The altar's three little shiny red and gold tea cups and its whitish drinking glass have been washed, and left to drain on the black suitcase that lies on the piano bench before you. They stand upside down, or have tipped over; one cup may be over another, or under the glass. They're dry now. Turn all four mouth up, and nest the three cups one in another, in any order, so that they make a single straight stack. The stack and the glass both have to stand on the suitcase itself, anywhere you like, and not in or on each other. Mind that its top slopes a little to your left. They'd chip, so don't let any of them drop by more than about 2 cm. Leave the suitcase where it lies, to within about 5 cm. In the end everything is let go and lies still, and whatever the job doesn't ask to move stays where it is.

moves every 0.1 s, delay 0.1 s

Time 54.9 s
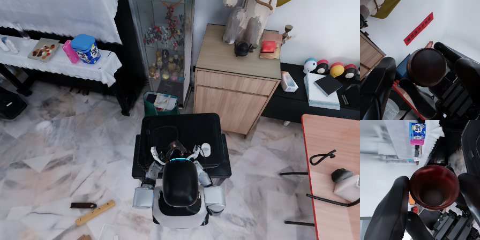C558 R493738359440507580514599501048e540744282 L493737359566448555506431428060e456742290

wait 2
R502499502 L496503497
R504497503 L491506494
R506496505 L489508492
R506498503500500499490 L487510493
R505500502501499498490 L486510493
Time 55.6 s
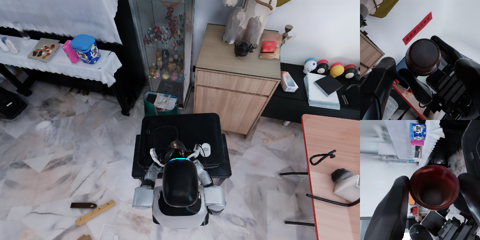C558 R494737361440507580515599502048e541744283 L491739356566448554505431428060e455742289

R504501501501498497490 L486509494
R503504502505495493490 L488505496
R502508502508492489490 L491501498
R503511502510490486490 L492499498
R504512502510490485490 L492497498
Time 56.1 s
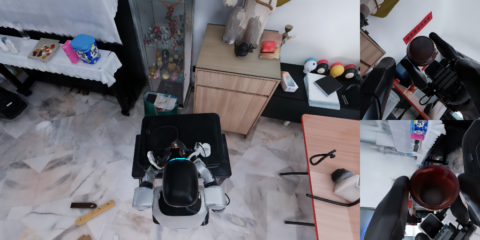C558 R495737361435506575522597511048e545743286 L487741354566448554505431428060e454742287

R504512502511490484490 L492496499
R504512502511490484490 L492496499
R504513502511490484490 L492496499
R504513502511490484490 L492496498
R505513503511490484490 L492496498
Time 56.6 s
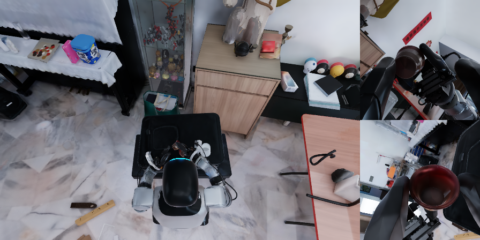C558 R495742361423510564540584536048e553740293 L485739353566448554505431428060e452742285

R506513503512490484490 L492496499
R506512503512490484490 L492495499
R507512504512490483490 L492495499
R507512504512490483490 L492494498
R507512505512491484490 L492494499
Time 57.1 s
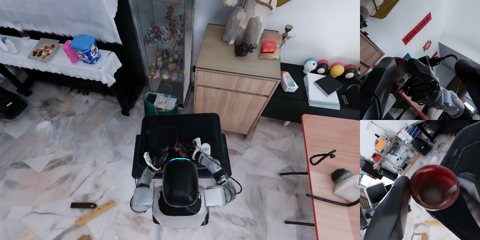C558 R496747361416517551549565558048e557736299 L483737352566448554505431428060e451741283

R508511505512491484490 L492493499
R509510506513491484490 L492493499
R509510506513492484490 L492493498
R508509507512493485490 L492493498
R508505507509495489490 L493494499
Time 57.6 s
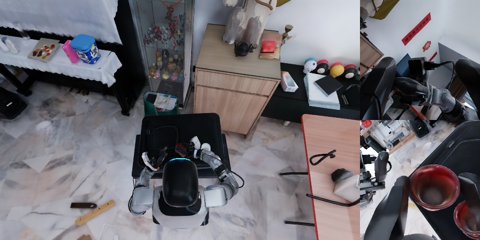C558 R496753361413528540549542576048e559732304 L481735350566448554505431428060e449741281

R509504507508496490490 L493494500
R509504507509496490490 L493495500
R509504508510495489490 L493495499
R508501508507498493490 L494497500
R508501509506498494490 L495496500
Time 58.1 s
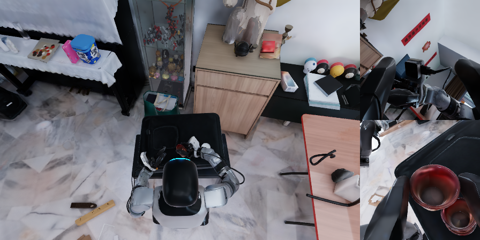C558 R497755361413535535546528584048e560730306 L480733350566448554505431428060e448740280

R508501509507498493490 L494496500
R509502509509497491490 L494495499
R509501508508497492490 L494496500
R509501509508497492490 L494496500
R509501509508497492490 L493495500
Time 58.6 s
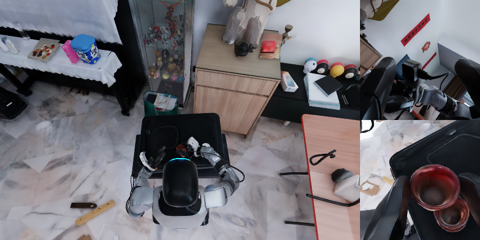C558 R498758361414541531541517590048e560729308 L480731349566448554505431428060e447740279

R509502509509497491490 L493495499
R508501509508498492490 L493495500
R508500510508498493490 L494495500
R508499510507498493490 L494495500
R509499510506499494490 L495496500
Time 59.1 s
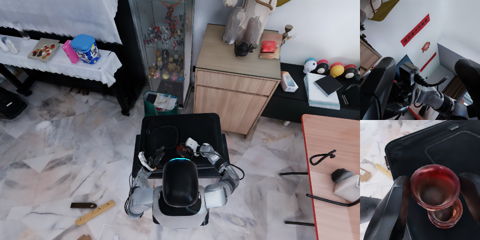C558 R498760361417547528534503594048e560727310 L479729349566448554505431428060e446740278

R508497509505501497490 L495497500
R508496509503502499490 L495499501
R507495509503503499490 L496500501
R508496509502503499490 L496500501
R508495509502503499490 L496500501
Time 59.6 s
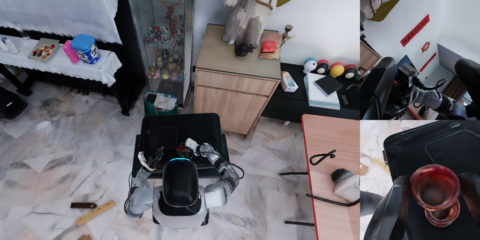C558 R499761361417549527532501595048e560727311 L478728349566448554505431428060e446739278

R505495508 L496500501
R504496506 L498500500
R502498504
R501499502
hold
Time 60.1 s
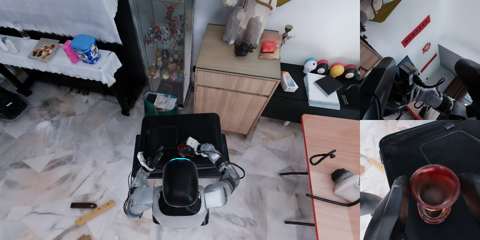C558 R500759363418549530534499594048e560726311 L477728349565448555505431428060e446739278

hold
hold
R500503500
R500506500
R500507499
R499508498
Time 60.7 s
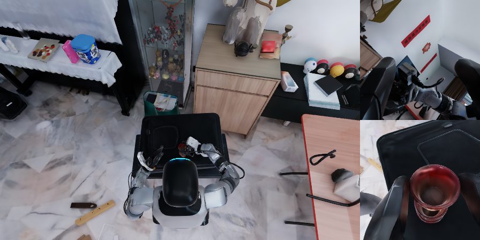C558 R501760364419549531535498594048e560727311 L477728349565448555505431428060e446739277

R499509497
R499509497500499501490
R499508497
R498508496
R498508496
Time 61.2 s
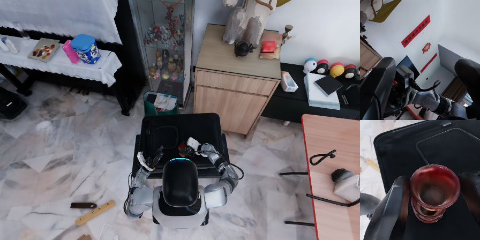C558 R501763365418548532535498594048e559728311 L477728349565448555505431428060e446739277

R498509496
R499509496
R499508496
R499508496
R498508496
